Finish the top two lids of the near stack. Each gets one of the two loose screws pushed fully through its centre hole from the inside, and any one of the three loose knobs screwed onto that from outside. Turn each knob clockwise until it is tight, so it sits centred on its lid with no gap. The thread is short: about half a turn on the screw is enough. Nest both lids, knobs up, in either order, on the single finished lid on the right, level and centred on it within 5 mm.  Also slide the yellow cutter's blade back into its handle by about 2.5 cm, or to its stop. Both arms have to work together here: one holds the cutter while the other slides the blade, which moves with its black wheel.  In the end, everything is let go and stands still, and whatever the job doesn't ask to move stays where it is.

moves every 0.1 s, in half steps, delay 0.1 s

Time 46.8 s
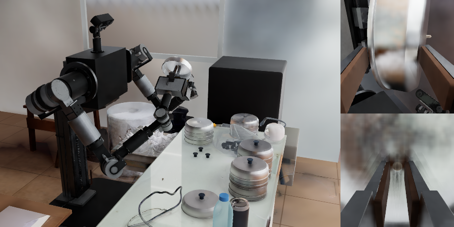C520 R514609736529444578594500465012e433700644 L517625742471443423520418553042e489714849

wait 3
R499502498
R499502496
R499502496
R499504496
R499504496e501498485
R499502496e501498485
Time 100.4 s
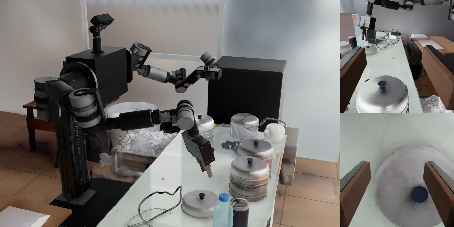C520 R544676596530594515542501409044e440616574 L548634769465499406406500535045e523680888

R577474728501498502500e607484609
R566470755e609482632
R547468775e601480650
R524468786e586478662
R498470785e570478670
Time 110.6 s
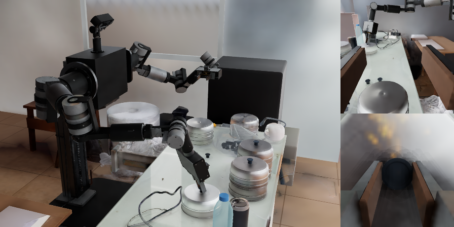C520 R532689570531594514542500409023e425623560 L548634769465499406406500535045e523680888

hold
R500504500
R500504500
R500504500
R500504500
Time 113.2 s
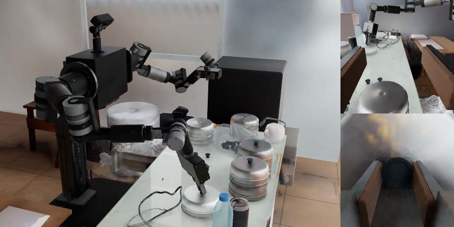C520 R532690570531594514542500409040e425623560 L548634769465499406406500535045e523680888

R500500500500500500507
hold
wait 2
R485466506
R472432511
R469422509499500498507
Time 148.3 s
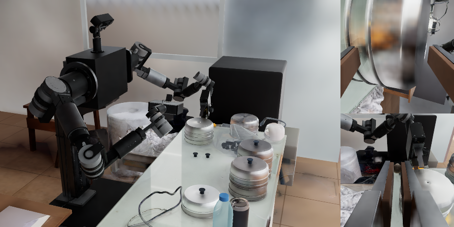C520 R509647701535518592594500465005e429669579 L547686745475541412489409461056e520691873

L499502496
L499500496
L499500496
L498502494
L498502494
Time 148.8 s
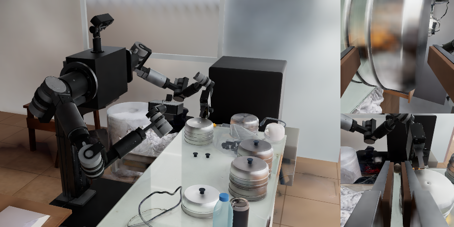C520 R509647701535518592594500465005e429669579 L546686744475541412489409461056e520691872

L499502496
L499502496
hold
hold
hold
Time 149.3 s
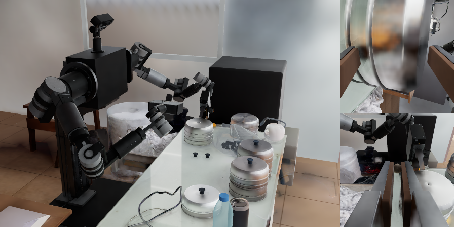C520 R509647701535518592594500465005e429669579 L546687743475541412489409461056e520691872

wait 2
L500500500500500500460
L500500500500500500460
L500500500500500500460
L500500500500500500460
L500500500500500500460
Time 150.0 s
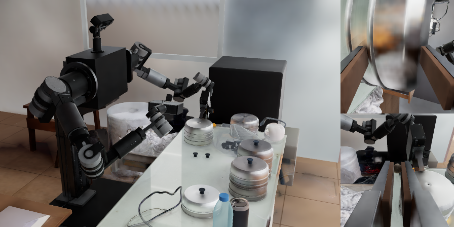C520 R509647701535518592594500465005e429669579 L546687743475541412489409461043e521691871

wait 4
L500472500
L500446500
L499436498496500500490
L496436500494500500490
L487438499486500503490
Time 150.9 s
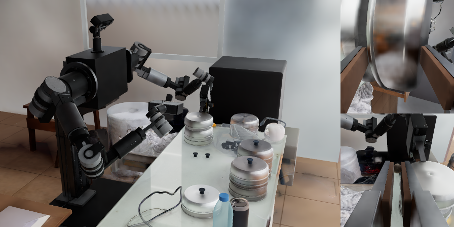C520 R509647701535518592594500465005e429669579 L545675743475539411490408463043e522689871

L480438497481502505490
L472444500476502509490
L468446499469502509490
L465450498467504510490
L464448496468504512490
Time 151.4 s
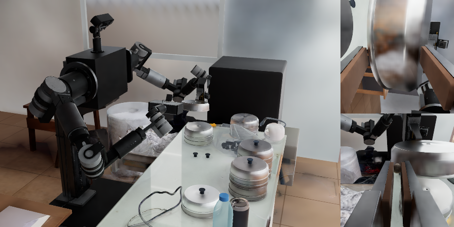C520 R509647701535518592594500465005e429669579 L538659743471513405497401487043e517694871

L465446498468502512490
L465446498467502510490
L465448498467502510490
L465448498467504510490
L463448499467504510490
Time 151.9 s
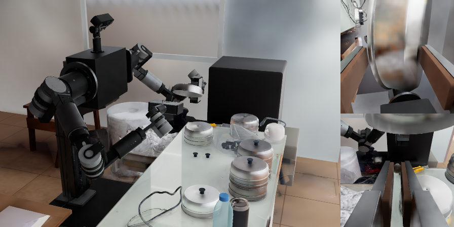C520 R509647701535518592594500465005e429669579 L528642742469477408508403521043e504705864

L465446498468502512490
L465446498466502513490
L465446498466504511490
L465446498467504510490
L466446500468502512490
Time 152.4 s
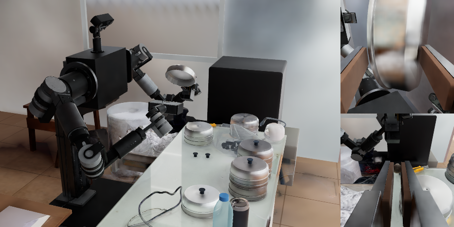C520 R509647701535518592594500465005e429669579 L518627742471447420518415550043e493712854

L478470500481502507490
L494494500
hold
hold
R502486516511500496500
R505472530521500492500
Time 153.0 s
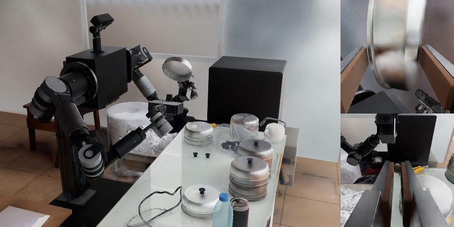C520 R510645702535514593594499465005e429672581 L517625742471443423520418554043e488714849

R503472535522500492500
R503472535522500492500
R503470537525500493500
R503470537525500493500
R503470535522498492500
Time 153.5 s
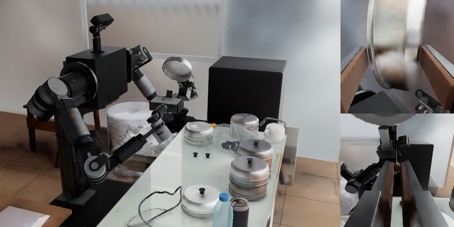C520 R511636713535488593594499465005e429687597 L517625742471442423520418554043e488714849

R503470535522500492500
R503470537525500493500
R503470537525500493500
R504468535525500493500
R503470535524500491500
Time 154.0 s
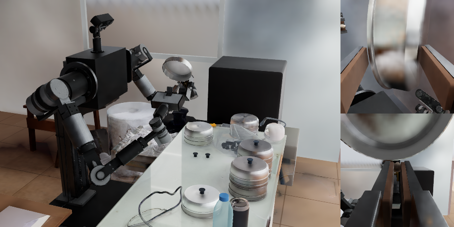C520 R512628722533465587593499464005e427699619 L517625742471442423520418554043e488714849

R503470535524500491500
R504468535525500493500
R504468535523500493500
R503470535523498493500
R503482520513498495500
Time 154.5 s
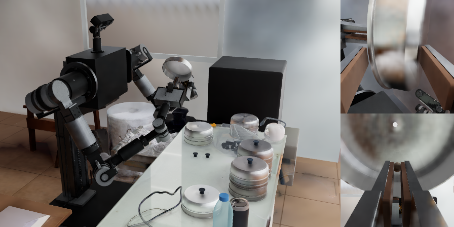C520 R513621731530446579593499465005e426705640 L517625742471442423520418554043e488714849

R502494506
hold
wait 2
R500484500
R499468503
R499462503
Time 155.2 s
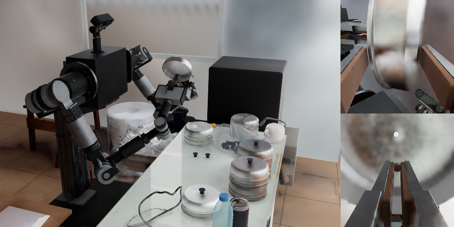C520 R513616732529445578594500465005e427705645 L517625742471442423520418554043e488714849

R499462503
R499478503
R498494501
hold
hold
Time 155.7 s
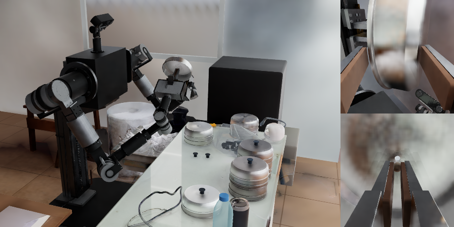C520 R513612732529445578594499465005e430703644 L517625742471442423520418554043e488714849

R501498502
R501498504
R501498504
R501498504
R501498504
R501498504
R501496504
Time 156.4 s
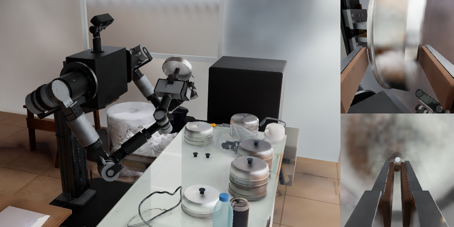C520 R513611733529445578594499465005e430702645 L517625742471442423520418554043e488714849

R501496504
R501498504
R501498504
R501498504e505496490
R501498504e504496488
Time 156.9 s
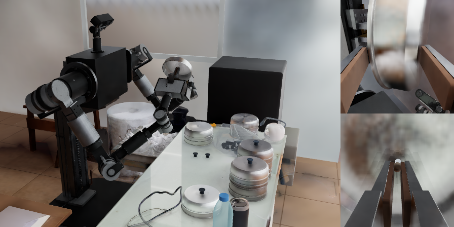C520 R514610734529445578594500465005e431702645 L517625742471442423520418554043e488714849

R501498504
R501498504
hold
R501498502
R501496504
R501498504
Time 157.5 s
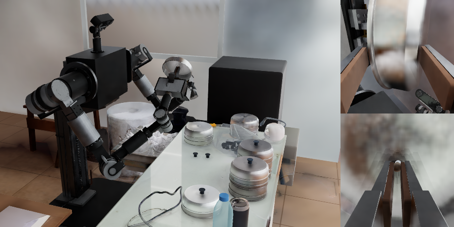C520 R514610735529445578594499465005e432701644 L517625742471442423520418554043e488714849

R501498504
R501498504
Re504496488
R501498502e504496488
hold
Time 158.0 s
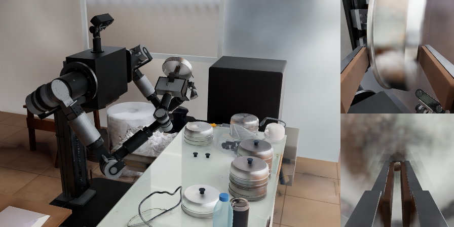C520 R514609735529445578594499465005e433700643 L517625742471442423520418554043e488714849

R501498502
R501498504
hold
R501498502
R501498502
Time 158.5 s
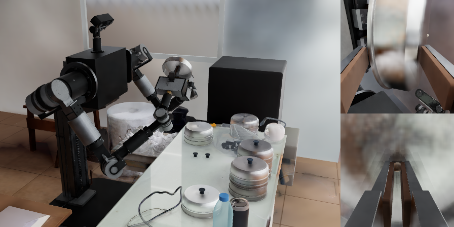C520 R515609736529445578594499465005e433700643 L517625742471442424520418554043e488714849

R500500500
hold
hold
hold
R501498502
hold
R501498502
hold
R501498502500500500514
R501500502500500500507
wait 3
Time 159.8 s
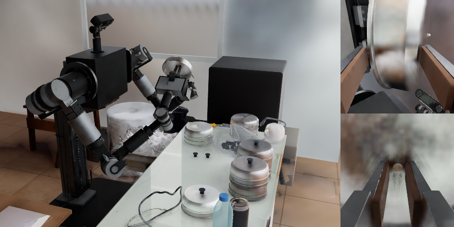C520 R514609736529445578594499465013e434700643 L517625742471442423520418554043e488714849

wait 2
R499500498
R499502496
R499502496
R499502496
R499502496
R499502496e501498487
R500504496e501498485
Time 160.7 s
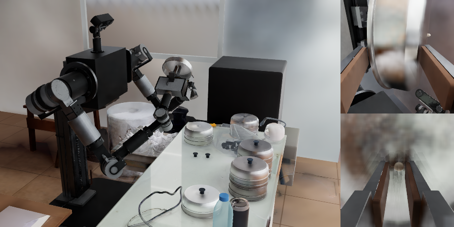C520 R514609735529445578594500465013e433700643 L517625742471442423520418554043e488714849

R499504496
R499502496
hold
R499502498500500500487
R499502498500500500487
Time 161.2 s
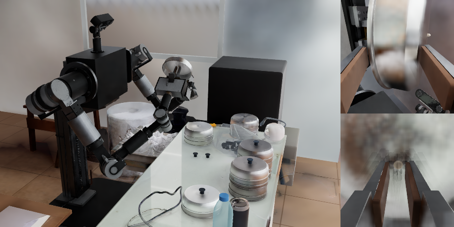C520 R514610735529445578594499465000e433700641 L517625742471442423520418554043e488714849

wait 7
R501498502
R501498504
R501498504
hold
R501498502
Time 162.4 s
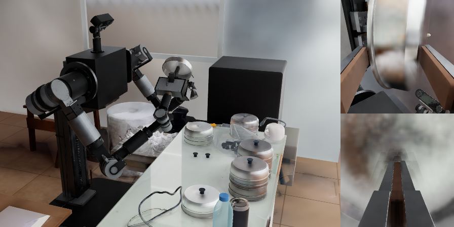C520 R514609735529445578594499465000e434700641 L517625742471442423520418554043e488714849

R501498504
R501498504
hold
R501498502
R501498504
R501498504
hold
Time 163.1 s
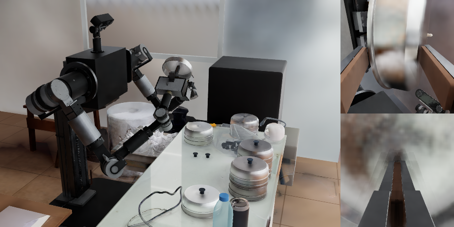C520 R514609736529445578594499465000e433700641 L517625742471442423520418554043e488714849

R501498502
R501498504
R500500500
R500500500
R500500500
hold
R494512483e487510488
R481536449e463526469
R481540443e457528465
R492520473e478512482
R500504494
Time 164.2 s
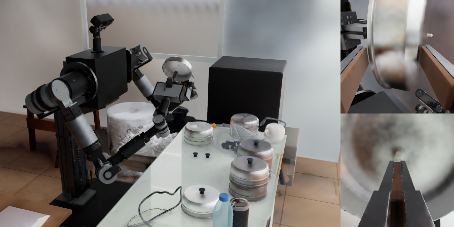C520 R511615728529445578594500465000e429703636 L517625742471442423520418554043e488714849

hold
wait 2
R502512506496498500500e504496492
R506546517479492501500e518482461
R516594520456488503500e535460423
R535642502437486509500e547436391
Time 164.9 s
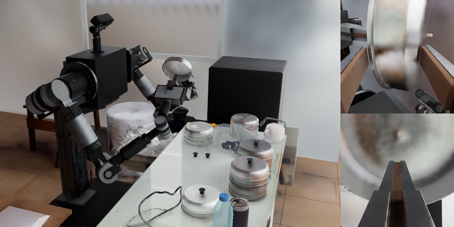C520 R514630731524466591596494473000e433694622 L517625742471442423520418554043e488714849

R557680457423490516500e550408366
R581704386411500525500e545382351
R601704296404512536500e532358345
R609674203405530544500e513338348
R564584305447524524500e502402414
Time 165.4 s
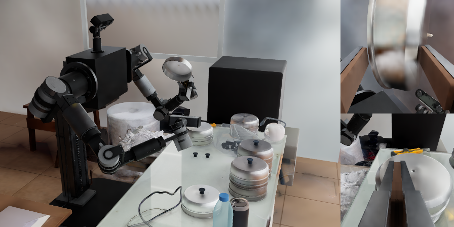C520 R535679686528547584594502467000e440666590 L517625742471442423520418554042e488714849

R549548270450532525500e488400423
R543548136431556545500e470356396
R526508255460540524500e475404433
R496480262467544521500e464414443
R466462169458566535500e446386430
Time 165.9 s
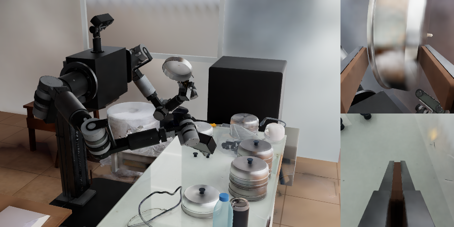C520 R541686622534583545575505434000e435641571 L517625742471442423520418554042e488714849

R475462291475542518500e463428458
R465458338483536513500e465446468
R444454310483546517500e455438466
R456460365489534511500e465456475
R482484451495512504500e486484492
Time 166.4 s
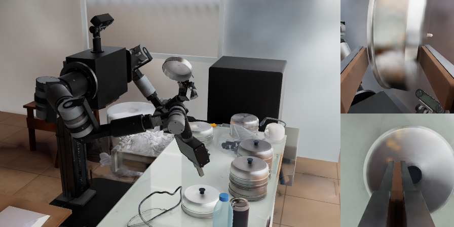C520 R530674570531594515542500409000e426623561 L517625742471442423520418554042e488714849

R496496491
hold
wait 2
R500500500500500500540 L500500500507498497490
R500500500500500500540 L499500498515498494490
R500500500500500500526 L499502498521498492490
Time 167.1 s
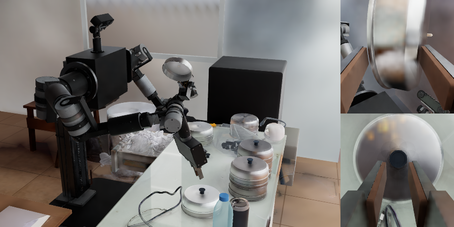C520 R529674569531594514542500409040e424622560 L517625742471447420519415549042e492712852

L500502500524498491490
L500502500528498489490
L500500500529496487490
L500500500529496487490
L500502500528498489490
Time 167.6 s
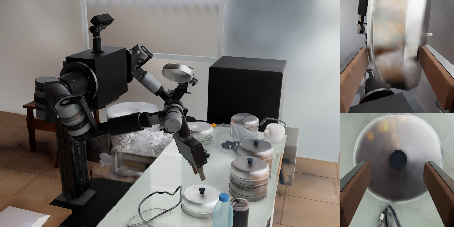C520 R529674569531594514542500409043e424622560 L517626741469476408509403523042e507703863

L507510502519498493490
L515518501511498494490
L515524501509500496490
L515524501507500497490
L515522501507498497490e501500502
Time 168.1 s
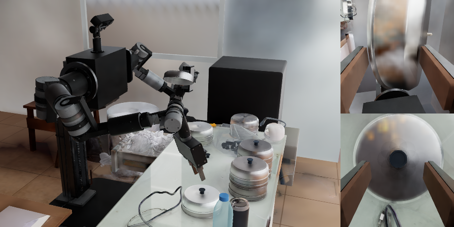C520 R529674569531594514542500409043e424622560 L520631741469487406504401512042e514697867

L516522503507498497490
L516522503507500497490
L509514501
L509514501504500499490
L513522500507498497490
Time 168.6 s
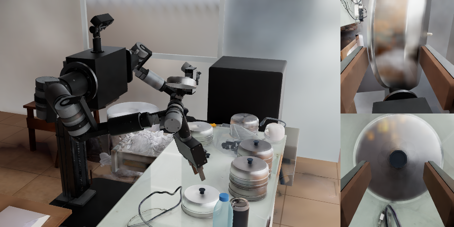C520 R529674569531594514542500409043e424622560 L523637742469494405502400506042e515696869

L515522501507498497490
L513522501507500497490
L515524501507500497490
L516524503507498497490
L516524503507498497490
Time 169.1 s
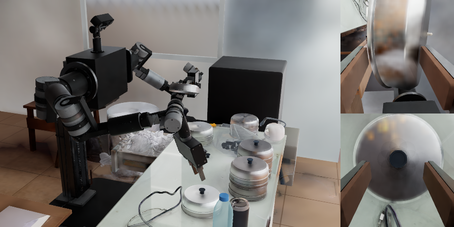C520 R529674569531594514542500409043e424622560 L527643742470501405500400499042e516695870

L513518500506500498490e500500496
L511518500506500498490e502500493
L513522501507500497490
L515524501507498497490
L515522501507498497490
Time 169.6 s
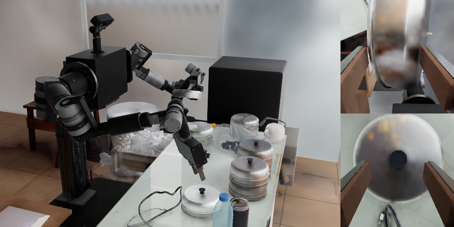C520 R529674569531594514542500409043e424622560 L531649742471508405498400492042e517694870

L515524501508500499490
L516522503507500497490
L516522503507500497490
L513520501506498498490
L511520500506498498490
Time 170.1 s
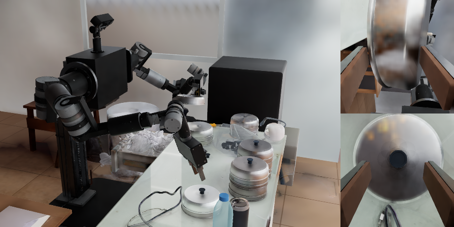C520 R529674569531594514542500409043e424622560 L534655743472515405496401485042e519692871

L513522501507500497490
L515522501507500497490
L515522501507500497490
L515524501507500497490
L515524501507498497490
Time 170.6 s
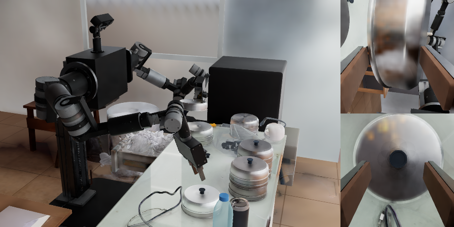C520 R529674569531594514542500409043e424622560 L538661743472522407494403478042e520691871

L515524501507498497490
L513518501507500497490
L511518502506500498490
L513522501506498498490
L513524501507500497490
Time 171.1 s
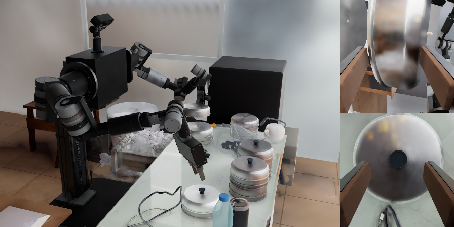C520 R529674569531594514542500409043e424622560 L542668743474530408492405471042e521690872

L513524501507500497490
L513524501507498497490
L513524501507500497490
L513522501506500498490
L511518500504500499490
